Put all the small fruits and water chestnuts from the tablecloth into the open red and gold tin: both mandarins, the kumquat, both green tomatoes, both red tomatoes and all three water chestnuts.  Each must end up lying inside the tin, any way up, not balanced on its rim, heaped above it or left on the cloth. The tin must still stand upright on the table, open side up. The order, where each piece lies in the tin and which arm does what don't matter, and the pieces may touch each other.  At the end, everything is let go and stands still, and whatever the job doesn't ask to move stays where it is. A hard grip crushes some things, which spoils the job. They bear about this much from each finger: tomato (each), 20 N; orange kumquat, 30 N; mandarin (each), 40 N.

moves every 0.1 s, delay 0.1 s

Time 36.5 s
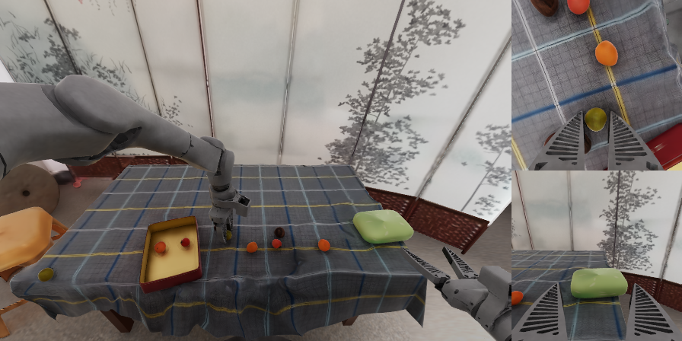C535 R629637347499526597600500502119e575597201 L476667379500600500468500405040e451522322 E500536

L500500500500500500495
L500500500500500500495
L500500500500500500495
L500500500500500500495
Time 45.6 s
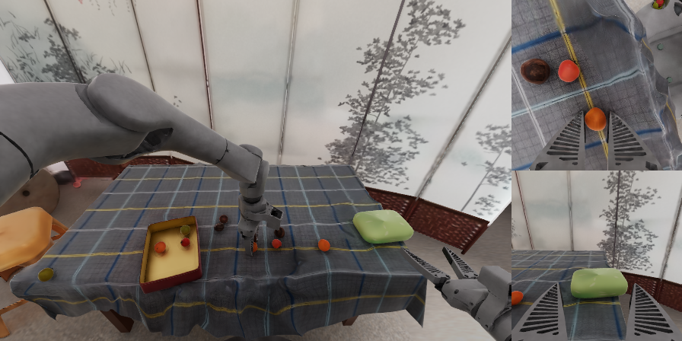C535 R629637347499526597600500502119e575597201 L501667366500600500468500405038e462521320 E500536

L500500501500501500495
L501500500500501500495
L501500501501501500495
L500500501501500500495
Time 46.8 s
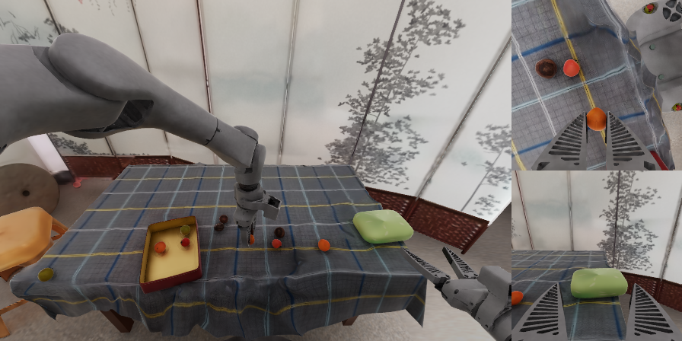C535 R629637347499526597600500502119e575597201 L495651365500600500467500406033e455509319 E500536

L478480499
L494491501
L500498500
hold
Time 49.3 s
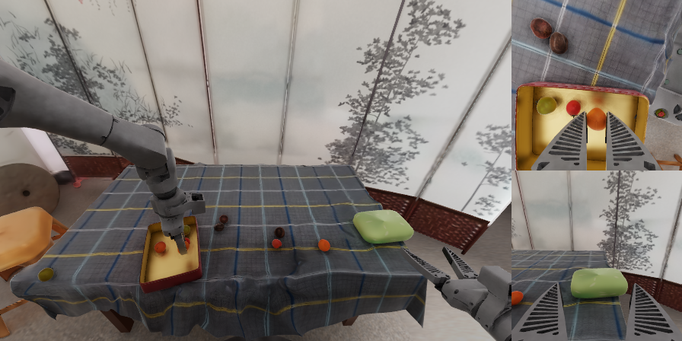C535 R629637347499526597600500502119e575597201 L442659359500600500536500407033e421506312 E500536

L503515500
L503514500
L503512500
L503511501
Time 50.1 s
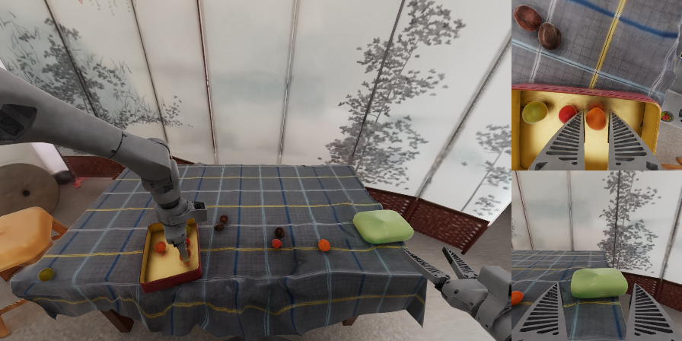C535 R629637347499526597600500502119e575597201 L443666359499600500536500407043e422511314 E500536

L502500500
L502500500
L502491500
L501483500
L503473505
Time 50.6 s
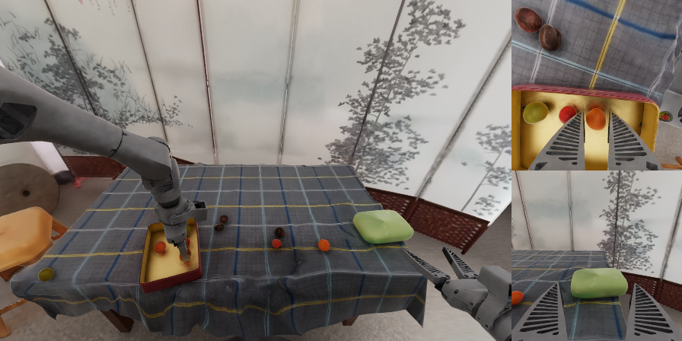C535 R629637347499526597600500502119e575597201 L443663359500600500536500407043e422509314 E500536

L506468510
L511471517501500500509
L513475521501500500509
L507486513500500500505
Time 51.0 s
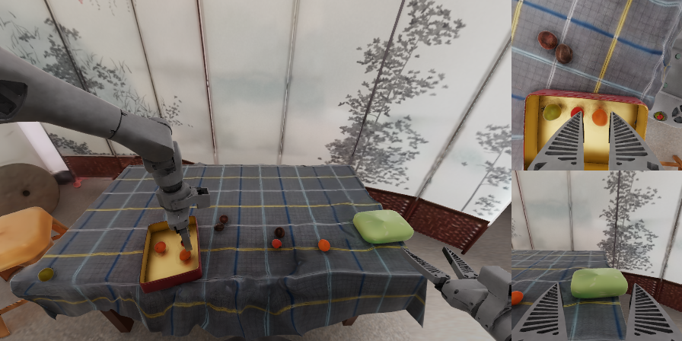C535 R629637347499526597600500502119e575597201 L447652364500600500536500407050e424504313 E500536

L502495505
hold
hold
hold
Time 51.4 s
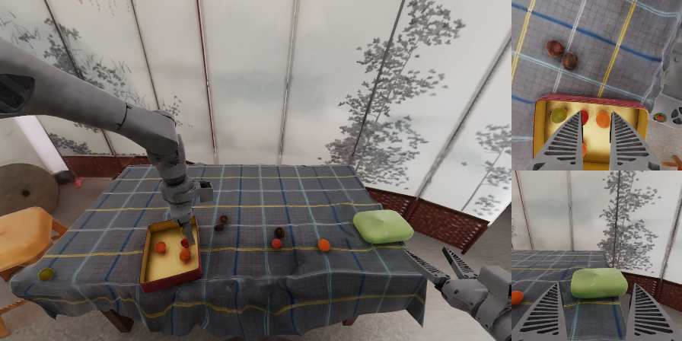C535 R629637347499526597600500502119e575597201 L448651365501600500536500407050e426503314 E500536

hold
L502501505501499500500e502501501
L511503517504494498500e506505504
L522506530507489496500e511511506
L529508540508485495500e515516509
L533510544509481494500e518520510
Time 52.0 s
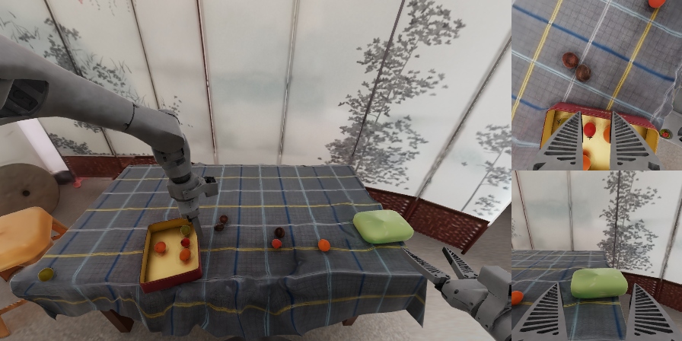C535 R629637347499526597600500502119e575597201 L456652378505599509550505413050e430506316 E500536

L531511542508479494500e519522510
L528511536507480495500e518522508
L522510528505482496500e516520507
L516509519503485497500e513517505
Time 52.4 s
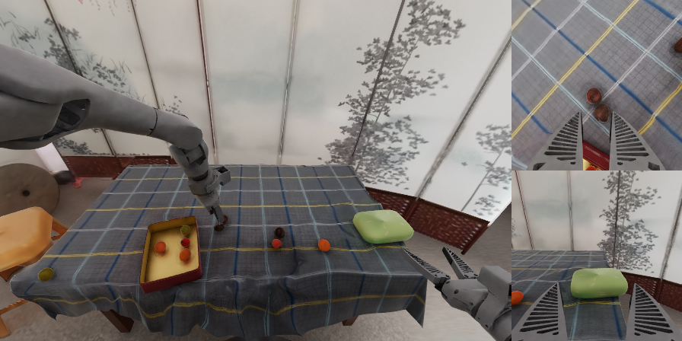C535 R629637347499526597600500502119e575597201 L468655394509597522573509432050e436513319 E500536

L509506511501491498500e509511503
L503504502500497500500e504505501
L500502499
hold
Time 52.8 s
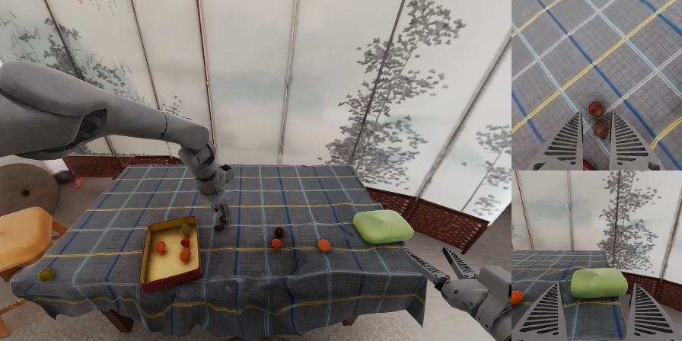C535 R629637347499526597600500502119e575597201 L470656397508597524578509439050e439517320 E500536

L500501498
hold
L501506501
L502512503
L502514505
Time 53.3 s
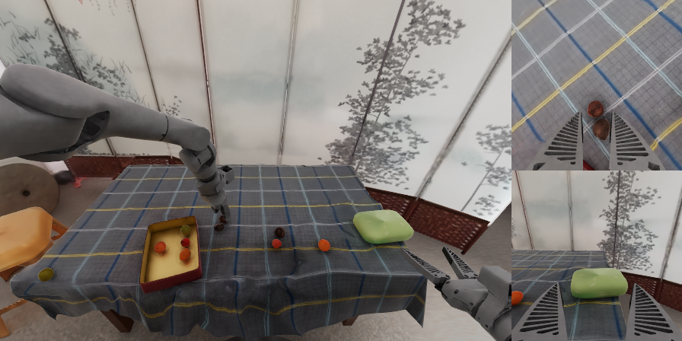C535 R629637347499526597600500502119e575597201 L470658397508597523579509439050e440519321 E500536

L502514506
L502514506
L502512505
L502511504501500500495
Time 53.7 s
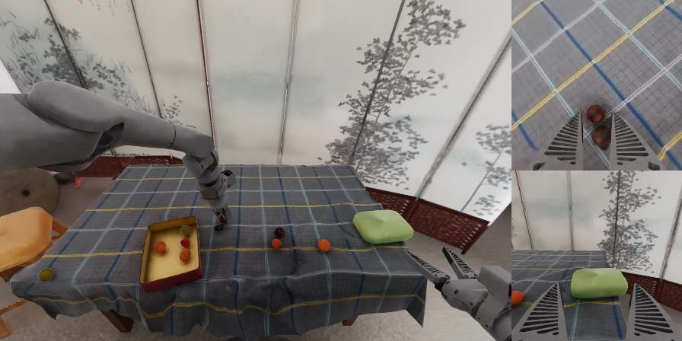C535 R629637347499526597600500502119e575597201 L471664398508597523579508439050e444523321 E500536

L501511504501500500495
L500507504500500500495
L500502502500500500495
L499500501501500500495
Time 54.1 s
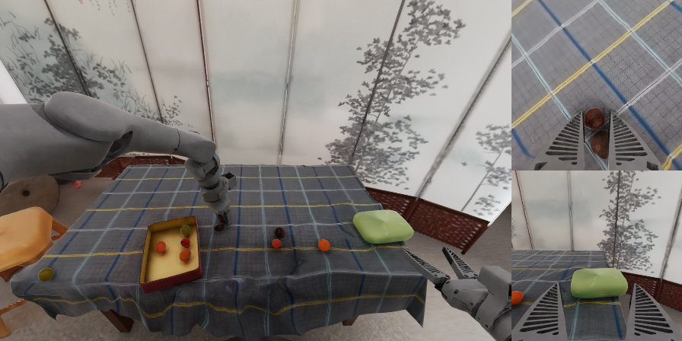C535 R629637347499526597600500502119e575597201 L472666399508597523579508439041e446526322 E500536

L498500501500500500495
L499499503500500500495
L499499502501500500495
L499500499500500500495
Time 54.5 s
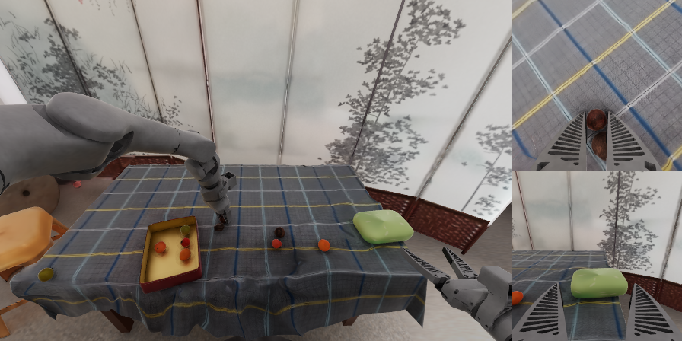C535 R629637347499526597600500502119e575597201 L472667400508597524579509439035e446526322 E500536

L499500500500500500495
L499500500500500500495
L499487496500500500507
L498473493
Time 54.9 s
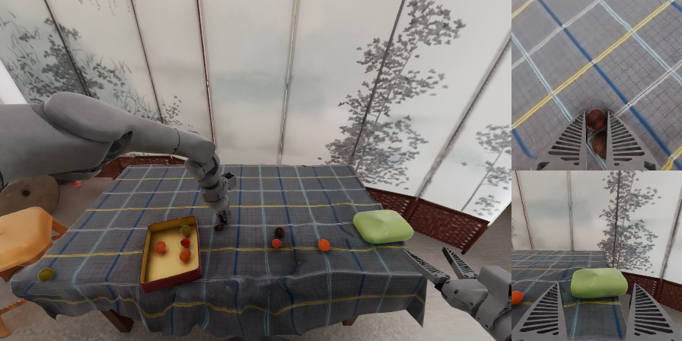C535 R629637347499526597600500502119e575597201 L471666398508597523579508439034e443524321 E500536

L492467494
L488469494
L486470493
L485471492
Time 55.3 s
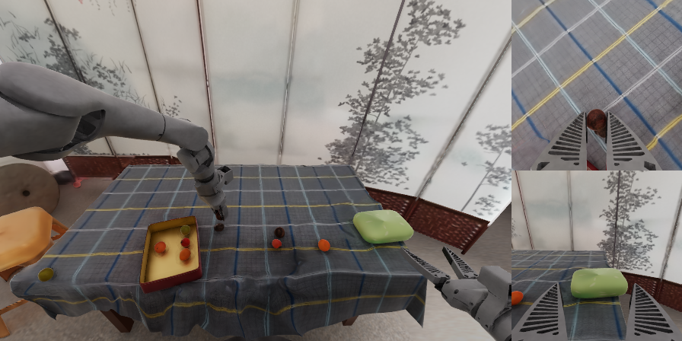C535 R629637347499526597600500502119e575597201 L468654395508597523578508439034e435515319 E500536

L475468490
L465465488
L475476495
L492489500
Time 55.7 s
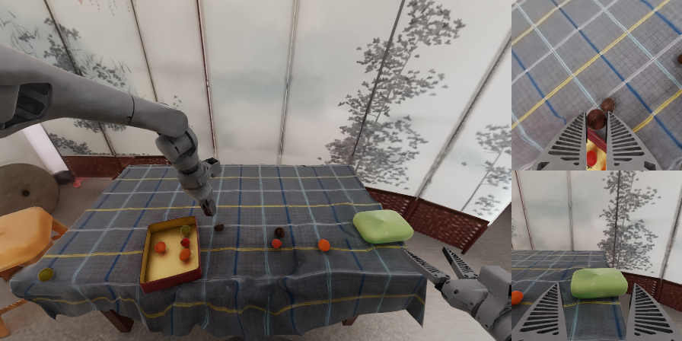C535 R629637347498526597600500502119e575597201 L458643390508597524579508439034e426507315 E500536

L499497500
hold
hold
L479505496499500502500e494500498
L433519482496500507500e482502493
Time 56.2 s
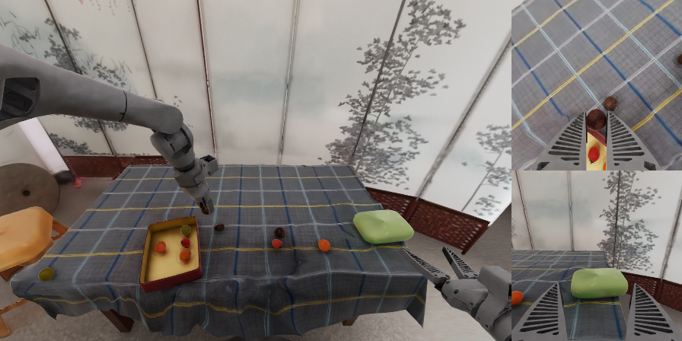C535 R629637347499526597600500502119e575597201 L455644389507597523578509439034e422506313 E500536

L403528466493499509500e472504488
L421521467494499507500e475503489
L467507485498499502500e487501494
L496499499
